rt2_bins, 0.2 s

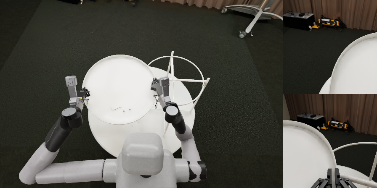R 493 -57 559, 94 28 -17, 27 -96 -6, 5. L 423 355 564, 88 10 -47, 10 -99 -3, 4. Camera -93 19 1376, 51 0 -86, 0 -100 0

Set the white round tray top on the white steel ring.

0 136 97 131 126 130 117 255 153 99 128 126 130 117 255
